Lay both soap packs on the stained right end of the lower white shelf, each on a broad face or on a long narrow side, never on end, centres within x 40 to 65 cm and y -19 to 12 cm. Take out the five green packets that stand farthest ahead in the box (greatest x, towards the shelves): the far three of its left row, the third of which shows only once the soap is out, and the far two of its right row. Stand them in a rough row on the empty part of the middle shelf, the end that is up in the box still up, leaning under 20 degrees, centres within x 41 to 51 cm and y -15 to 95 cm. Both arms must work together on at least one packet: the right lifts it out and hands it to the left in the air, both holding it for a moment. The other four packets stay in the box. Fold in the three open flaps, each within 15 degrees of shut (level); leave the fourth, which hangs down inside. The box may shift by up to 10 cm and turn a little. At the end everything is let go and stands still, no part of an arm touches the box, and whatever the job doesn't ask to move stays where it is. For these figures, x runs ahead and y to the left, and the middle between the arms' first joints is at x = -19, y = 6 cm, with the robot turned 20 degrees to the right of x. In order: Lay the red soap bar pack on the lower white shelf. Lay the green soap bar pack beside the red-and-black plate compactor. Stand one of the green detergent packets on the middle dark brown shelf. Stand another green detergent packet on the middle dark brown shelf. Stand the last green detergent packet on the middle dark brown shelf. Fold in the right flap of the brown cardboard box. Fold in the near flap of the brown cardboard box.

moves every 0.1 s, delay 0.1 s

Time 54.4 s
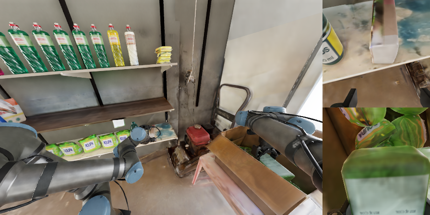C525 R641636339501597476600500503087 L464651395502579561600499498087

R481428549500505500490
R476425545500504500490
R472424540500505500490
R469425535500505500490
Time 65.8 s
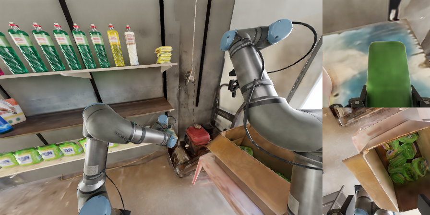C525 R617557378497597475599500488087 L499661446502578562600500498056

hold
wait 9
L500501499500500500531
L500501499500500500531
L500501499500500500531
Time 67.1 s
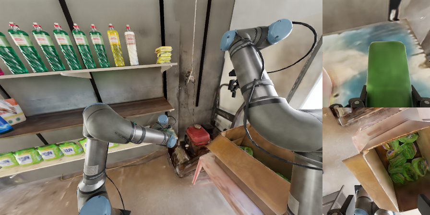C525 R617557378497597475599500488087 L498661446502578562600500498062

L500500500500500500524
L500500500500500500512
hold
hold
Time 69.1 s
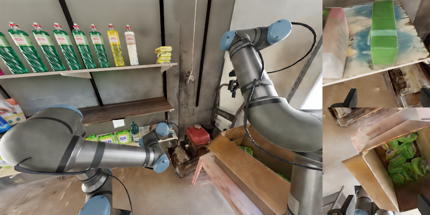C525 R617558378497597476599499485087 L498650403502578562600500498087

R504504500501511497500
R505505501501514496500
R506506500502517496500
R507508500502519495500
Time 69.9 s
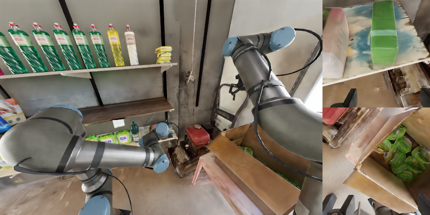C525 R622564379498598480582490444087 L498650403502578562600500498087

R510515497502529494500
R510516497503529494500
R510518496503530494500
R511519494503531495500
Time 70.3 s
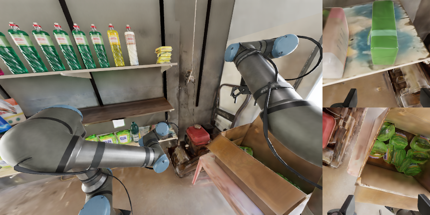C525 R625571378499599483555486418087 L498650403502578562600500498087

R511520493503533495500
R510521492503533495500
R509522492503534495500
R510523491503533495500
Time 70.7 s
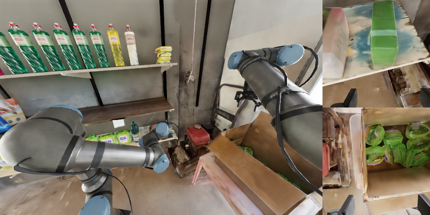C525 R629579375499599487516487402087 L498650403502578562600500498087

R510523490503533496500
R509524489503533496500
R508524488503533497500
R507524488503532497500
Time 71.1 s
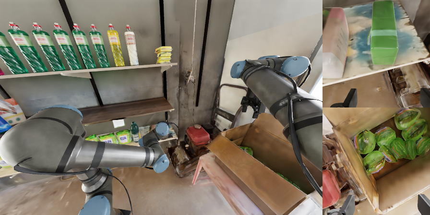C525 R632588372499600490474490404087 L498650403502578562600500498087

R507524487503531497500
R506524487503530497500
R506523487503529498500
R506522488503527498500
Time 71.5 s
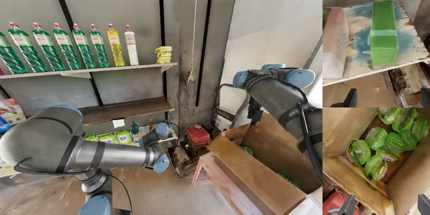C525 R635597367500600494440495420087 L498650403502578562600500498087

R505521488502525499500
R504520488502524499500
R504518489502522499500
R503517490503520499500
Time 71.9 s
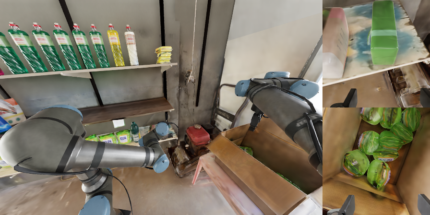C525 R637605363499600497418498442087 L498650403502578562600500498087

R502514491502516499500
R502512492502514500500
R501509494501511500500
R501507495502508500500
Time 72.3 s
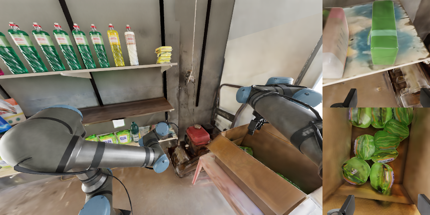C525 R637610360500600499409499459087 L498650403502578562600500498087

R500504497501505500500
R501501498
hold
hold
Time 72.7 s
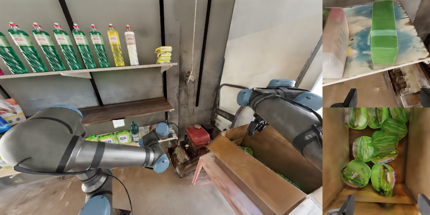C525 R638611359500600500407500463087 L498650403502578562600500498087

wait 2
R499507504
R498527512
R496555522
R492578526
R488591523
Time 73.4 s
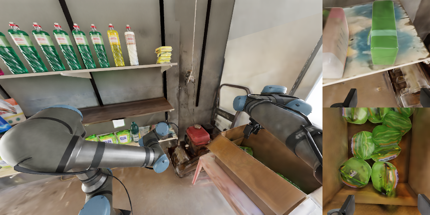C525 R636626365500600500407500463087 L498650403502578562600500498087

R485594516
R484588508
R486571501
R490546498
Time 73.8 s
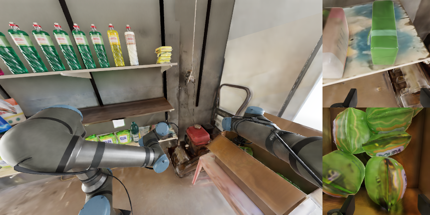C525 R631658370500600500407500463087 L498650403502578562600500498087

R495521498
R498505500
hold
hold
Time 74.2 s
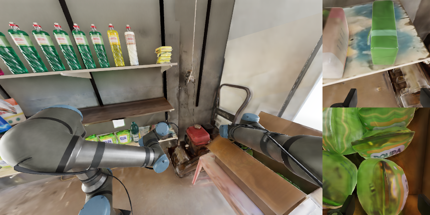C525 R630663369500600500407500463087 L498650403502578562600500498087

hold
R500506500
R500512500
R501517500
R501516499
R501515499
R500513499
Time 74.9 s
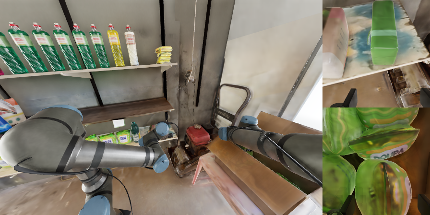C525 R630669369500600500407500463087 L498650403502578562600500498087

R500512499
R500511499
R500510499
R500509500
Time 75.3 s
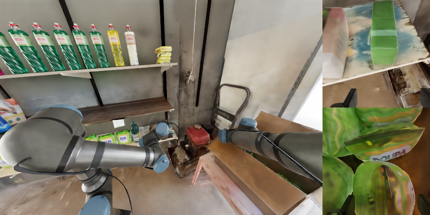C525 R630673369500600500407500463087 L498650403502578562600500498087

R500507500
R501506500
R501506499
R500506499500499500500
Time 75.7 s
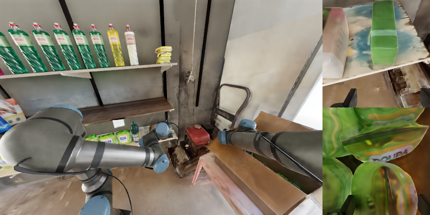C525 R630675369500600500407500463087 L498650403502578562600500498087

R500506499
R500505500
R500505500
R500504499
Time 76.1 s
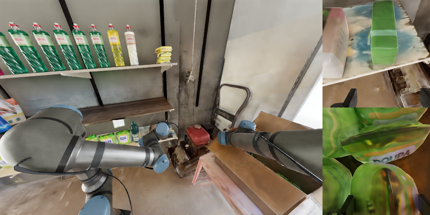C525 R630676369500600500408500462087 L498650403502578562600500498087

R500504499
R500504499
R500504500
R500503499
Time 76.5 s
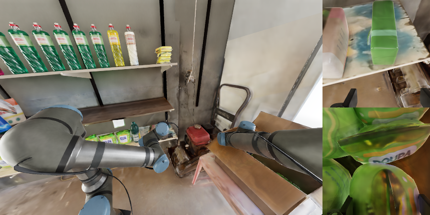C525 R630678369500600500408500462087 L498650403502578562600500498087

R500503500
R500503499
R500504500
R500503499
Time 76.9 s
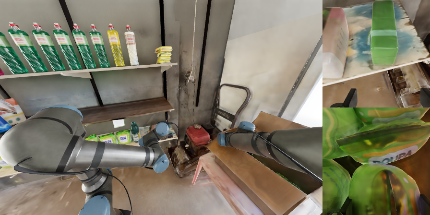C525 R630679369500600500408500462087 L498650403502578562600500498087

R500504499
R500503499
R500503500
R500502500
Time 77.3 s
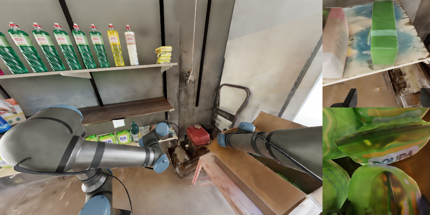C525 R630680369500600500408500462087 L498650403502578562600500498087

hold
hold
hold
R500499499500500500460
R500496499500500500460
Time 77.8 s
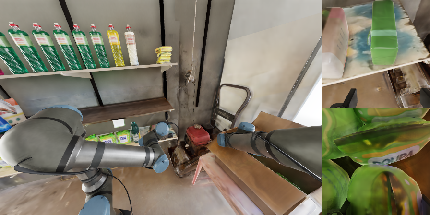C525 R630680369500600500408500462087 L498650403502578562600500498087

R500496499500500500460
R500498500500500500460
R501499501500500500460
R501499502500500500460
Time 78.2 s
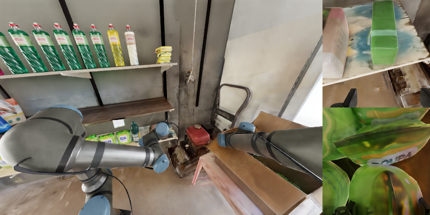C525 R630679369500600499408499462076 L498650403502578562600500498087

R501499501500500500460
hold
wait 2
R502493501
R505476500
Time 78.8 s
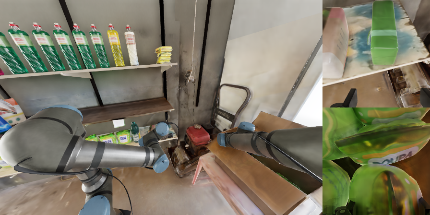C525 R630679369500600499408499462076 L498650403502578562600500498087

R510452498
R514431492
R515418485
R513413477
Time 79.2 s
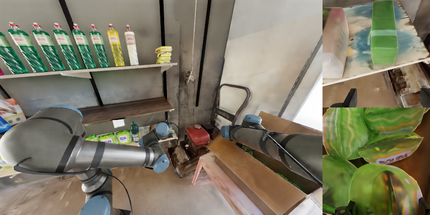C525 R635658366500600499408499462075 L498650403502578562600500498087

R509417472
R506431472
R502455479
R501479490
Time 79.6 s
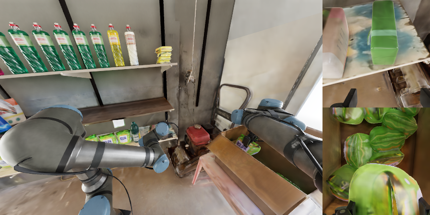C525 R637632357500600500408500462075 L498650403502578562600500498087

R500495498
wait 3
R499500500
R499497501500502500490
R497494503500505500490
